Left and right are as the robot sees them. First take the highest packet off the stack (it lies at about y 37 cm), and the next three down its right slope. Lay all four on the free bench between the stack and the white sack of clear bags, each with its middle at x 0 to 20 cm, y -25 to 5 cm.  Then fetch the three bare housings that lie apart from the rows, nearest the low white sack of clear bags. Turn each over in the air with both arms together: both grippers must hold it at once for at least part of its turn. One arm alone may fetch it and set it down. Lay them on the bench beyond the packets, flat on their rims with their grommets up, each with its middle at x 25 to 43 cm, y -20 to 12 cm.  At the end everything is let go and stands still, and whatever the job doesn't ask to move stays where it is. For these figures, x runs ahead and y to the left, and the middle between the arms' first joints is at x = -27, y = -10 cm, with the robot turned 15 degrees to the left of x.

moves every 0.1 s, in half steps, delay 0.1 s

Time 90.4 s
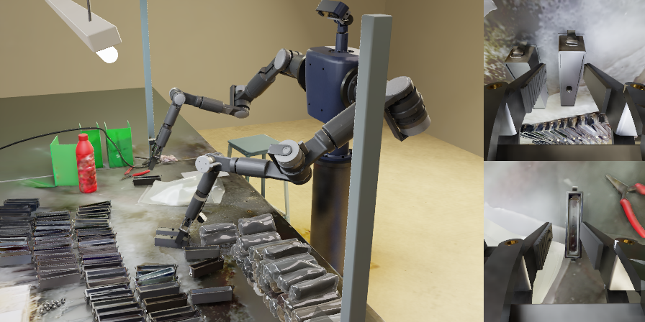C521 R393720819459591491477500597034e497663864 L443735681459591507483500401047e542648624

R483538494500502496490 L515426493
R482538496499502497491 L513422494
R486534493499500497494 L508432495
R489530496 L506442496e500496487
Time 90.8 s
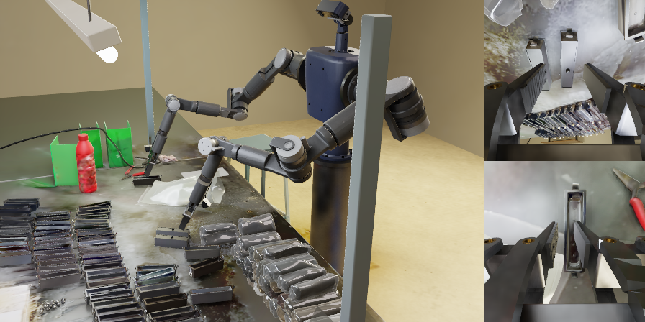C521 R389728819461592491478500598020e495665859 L447721680459591507483500401047e541644618

R491524495 L503468497e505510498
R493520495 L499490502
R497510497500500500495
R501502498500500500495
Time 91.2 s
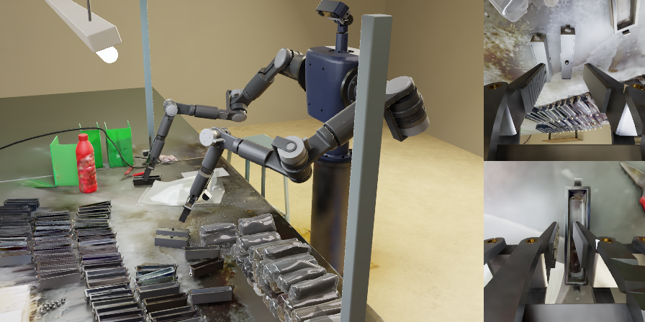C521 R387733818462592491478500598017e494665857 L448714680458590507483500401047e541643617

R500502500500500500492
R500500500500500500493
R500500500500500500495
R498500499500500500496
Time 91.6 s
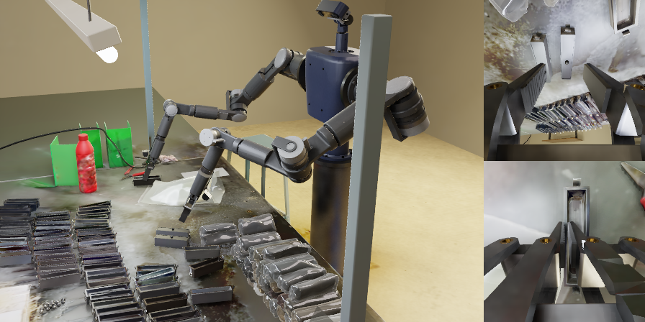C521 R387733818462592491478500598004e494665856 L448714680458590507483500401047e541643617

hold
hold
R502500501500500500505
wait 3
R500476500 L498484499515498499500
R499452502 L494468500530496498500
R497426503 L488452491543494499500
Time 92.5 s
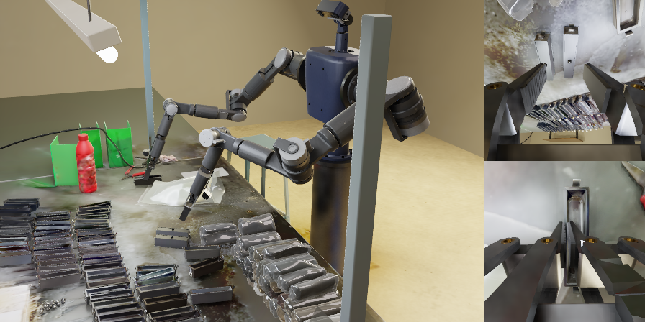C521 R388731818463592491478500597003e494665857 L448712681459590514484508402047e543644614

R496410500 L489442490552492498500
R501408479491500501500 L488438485556492497500
R507412458485502499500 L488436487561492497500
R513424430477502498500 L487436484562490495500
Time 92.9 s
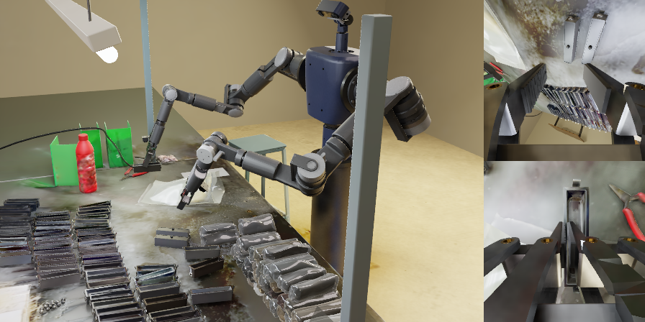C521 R389714815464592488478504597003e490660858 L445698682459578548487547412047e550650603

R518430406469502497500 L488436487562490495500
R524438396468502495500 L488436491562490495500
R526440388465500496500 L486434493562492495500
R526440384465502496500e496524447 L488436493562492495505
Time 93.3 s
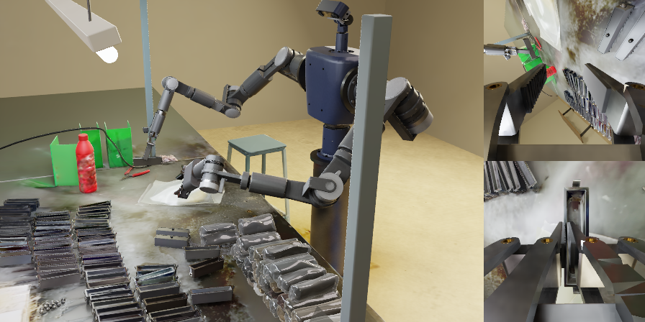C521 R394699796466589468480526594003e488660853 L443682680457549576492581443047e557658602

R527442386466502494500e497526439 L489434496562492495505
R528440383463500495500 L487434495561492497505
R528438384463502495500 L486434497562492495500
R530442385464502493500 L486438503557494496500
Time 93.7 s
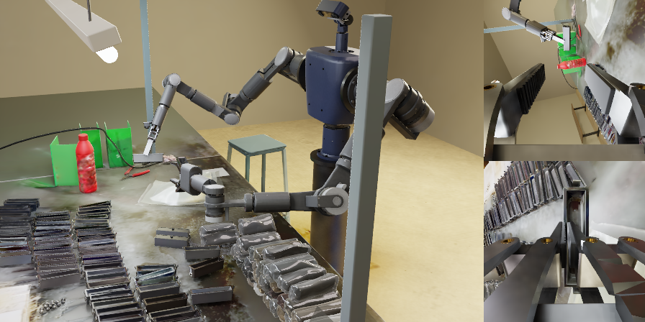C521 R400686771469579446484551584003e487665842 L440667678453512587497599485051e560666609

R530442385466500494500 L486442508552494498500
R530440385466502494500 L483454517539496497500e495510543
R532440386464502493500 L482470525524498498500e488500534
R532442386463500495500 L485482529511500500500
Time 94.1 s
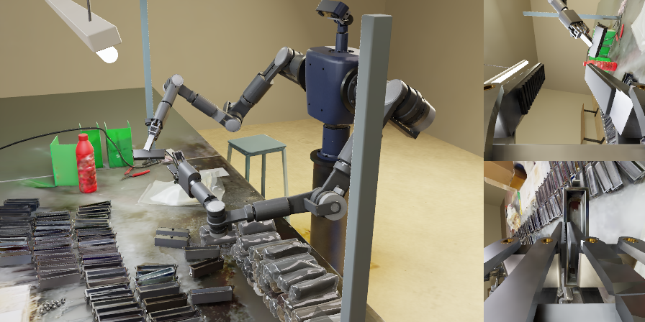C521 R406673747471563428488572568003e489670829 L437657680450483585498598518052e560670619

R532442386464500493500 L485488529
R534442385464502493500e531524409 L490494515
R532440384464502493500e539522406 L498498506
R533442387464500493500
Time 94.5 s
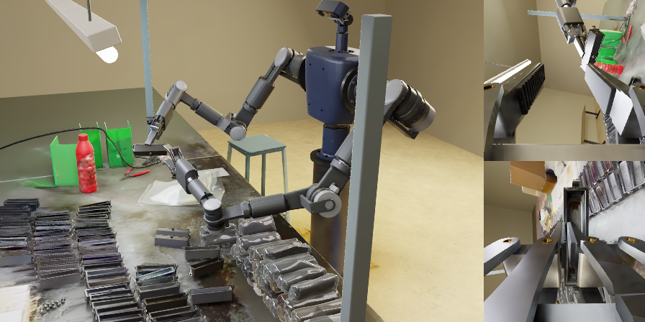C521 R412660723473543414492588547003e495675813 L435654685450480584498598522052e558669623

R534444391466500494500
R529456410472500494500
R525464426479500494500
R514482462489500496500
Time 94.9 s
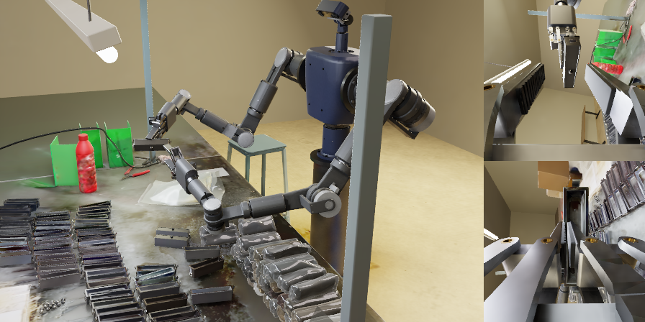C521 R417648703473524407496597526003e502678798 L435654685450480584499598522052e557669623

R506496489
hold
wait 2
L494496511
L488492521
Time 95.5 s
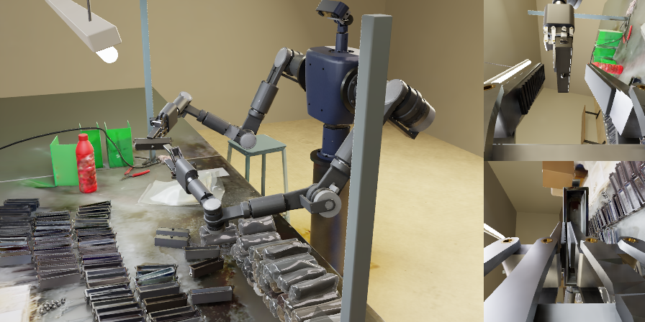C521 R419647699474521406497597523003e504678795 L434654685450480584498598522052e557669624

L484488532501500503500
L479488539
L478486541
L479486539
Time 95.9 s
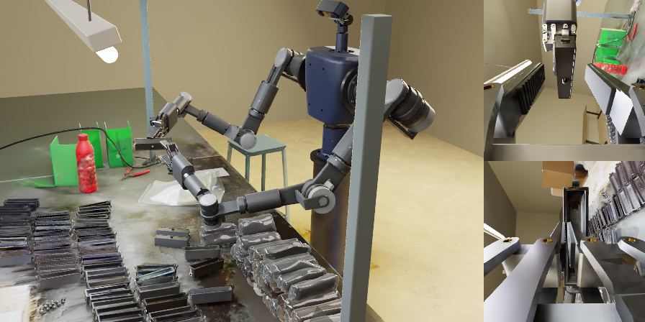C521 R418647699474521406497597523003e504678795 L430652691449479584497597522052e554666628

L484488532
L486490527
L493496514501500503495
L498498506502500501495
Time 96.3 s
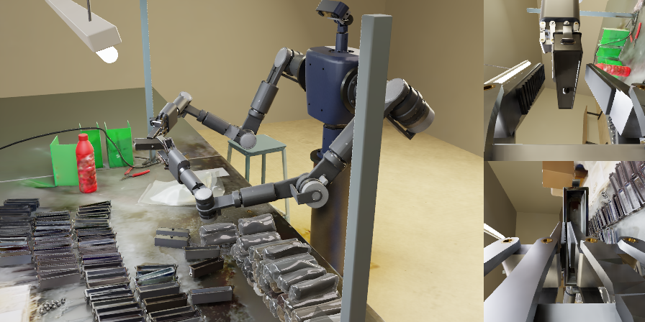C521 R418647699474521406497597523003e504678795 L427651697450479584497597522051e551663631

L499500502501500498492
L500500500500500500492
L500500500500500500492
L500498500500500500492
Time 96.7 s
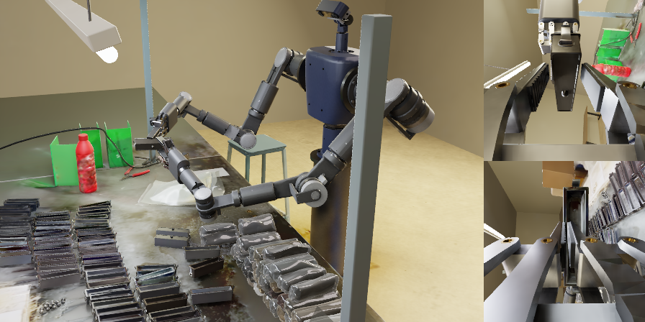C521 R418647699474521406497597523003e504678795 L427651698450479584497597522039e550663632

L500500500500500500492
L500500500500500500492
L500500500500500500492
L500500500500500500492
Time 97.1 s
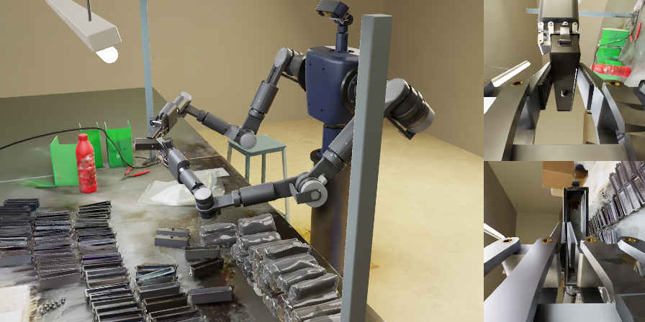C521 R418647699474521406497597523003e504678795 L427651698450479584497597522029e550663632

L500500500500500500495
L500500500500500500495
L500500500500500500506
hold
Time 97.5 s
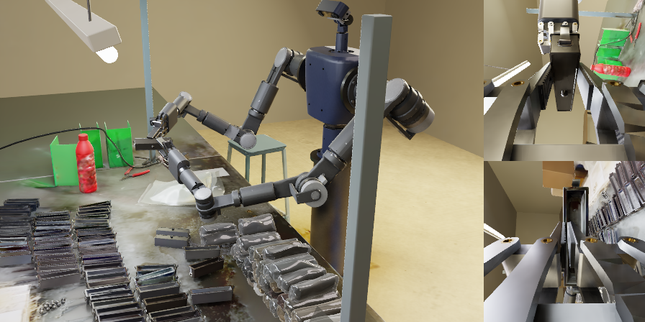C521 R418647699473521406497597523003e505678795 L427651698450479584497597522029e550663631

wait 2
R500498500491500501500 L500498500492500499500
R499498502483500500500 L501498498484500498500
R500504504467500496500 L501494498467500498500
R500502504453500493500 L501492498452500497500
R502508507446500491500 L501490496442502496500
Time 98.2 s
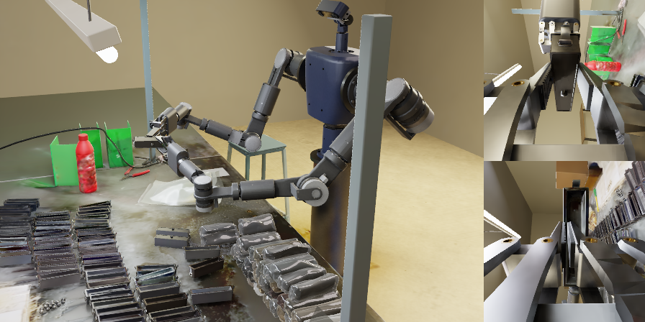C521 R418646700474503404498600503003e511681792 L426649699449495586499600505029e550660625

R500510506440500490500 L500486494437500496500
R500510504441500491500 L500480496441500499500
R499508504448500491500e519492466 L499480497445502499500
R498506499464500493500e503494486 L498484499462502499500
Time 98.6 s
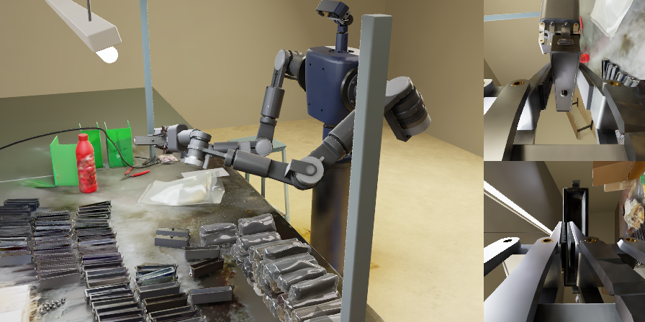C521 R418646702473463411502592461003e521682783 L427648699450534580503593462029e544646611

R501510496479498494500 L496484500476500502500
R500502500488498498500 L497492501489500502500
L500494500
R500498500500500500517
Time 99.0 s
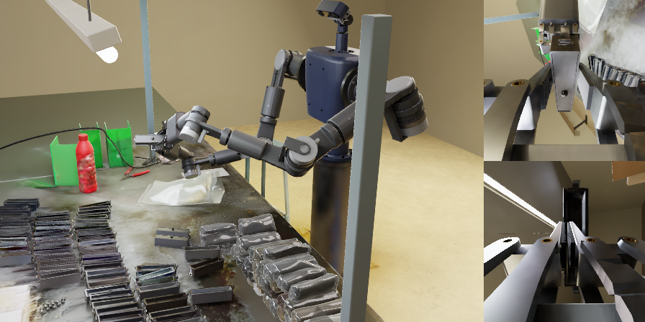C521 R418646702473450417504585448003e521681781 L427648699451547573504585448029e540636609

R500498500500500500517
R500500500500500500513
hold
hold
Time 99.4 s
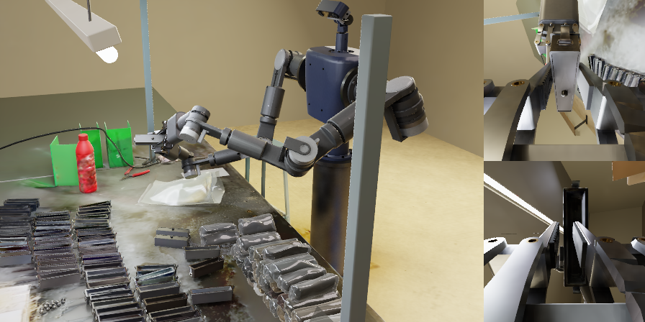C521 R418646702473450418504585447018e521681781 L427648699451547573504585448029e540636609

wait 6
R505508517
R510518531
R510524548 L501510498496500499500
R509524561 L502518494492502499500
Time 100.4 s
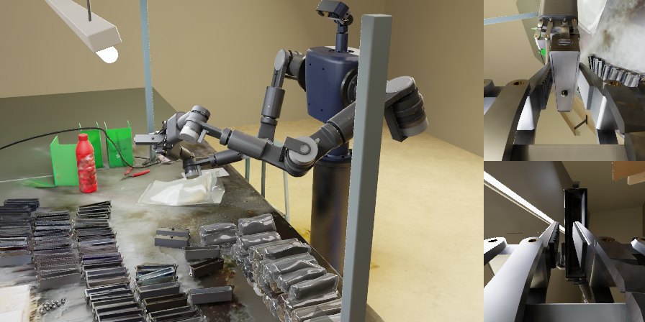C521 R420648706473450418504585447018e522683783 L427647699451547573503585447029e540636609

R506520577e512528560 L504542482483504500500e498508510
R502514586e507528567 L506564472476504502500e501510509
R502512586 L507584469470506502500
R497506588 L509604459461508501500
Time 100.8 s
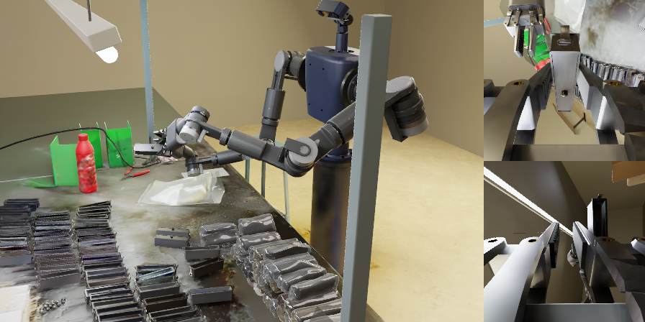C521 R421651723473450418504585447018e524687794 L427658693452557567501576435029e540636609

R494502574 L512610455460510500500
R495502560 L513610454457510501500
R499502532 L510608455457508501500
R499502508 L512608455459508502500e499516519
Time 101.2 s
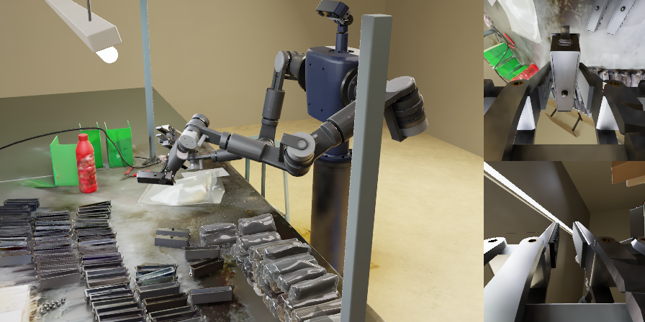C521 R420651737473450418504585447018e523689801 L430681683456575549495552415029e540636609

L512610455459510502500e502522524
L515612461460510500500
L514610462460508500500
L513608464462508499500
